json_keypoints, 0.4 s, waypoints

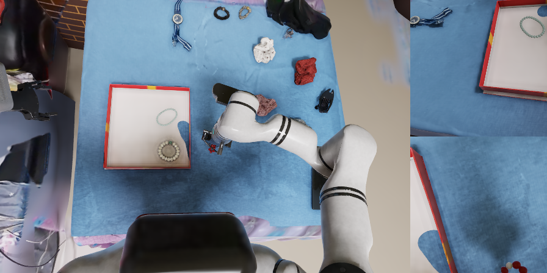R 294 -123 76, 0 0 -100, -30 -95 0, 16. L 389 327 172, 31 -41 -86, -95 -19 -25, 63. Camera 149 5 861, 21 -12 -97, -2 -99 12
{"right": {"points": [293.6, -122.6, 195.8, 299.3, -105.6, 75.8, 288.7, -139.6, 75.8]}, "left": {"points": [351.2, 376.1, 274.7, 349.1, 318.9, 161.2, 428.3, 334.7, 182.5]}}

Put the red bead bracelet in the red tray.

{"right": {"points": [314.1, 18.5, 198.0, 326.7, 37.0, 79.7, 320.8, 18.0, 77.8]}, "left": {"points": [351.3, 376.1, 274.6, 348.9, 318.9, 161.0, 428.7, 334.7, 182.5]}}
